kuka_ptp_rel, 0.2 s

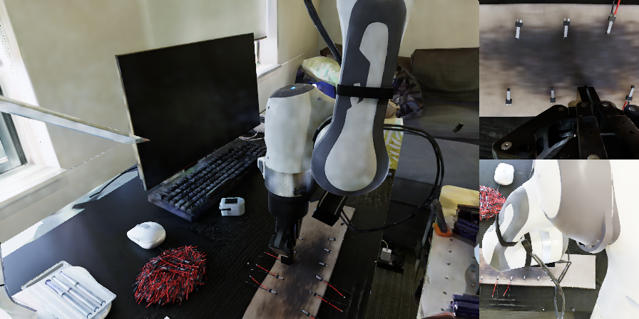R joints 19 21 0 -154 0 175 15, 375 131 19, 0 1 -100, -9 100 1, 4. Camera 158 611 497, 50 -75 -44, -84 -54 -5

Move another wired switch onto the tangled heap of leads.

PTP_REL {A1 -0.21, A2 -2.97, A3 0.05, A4 -0.08, A5 0.00, A6 -2.78, A7 -0.14}
GRIP(0.4)
